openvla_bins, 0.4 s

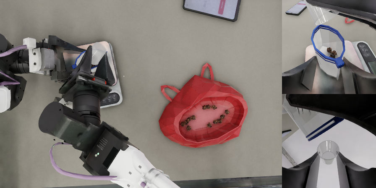R -103 -86 559, -10 -86 50, -75 -26 -60, 34. L -141 -82 641, 99 -4 12, 4 100 -2, 49. Camera 706, 9 -2 -100

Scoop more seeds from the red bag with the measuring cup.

164 146 129 86 105 135 68 128 128 128 128 128 128 125
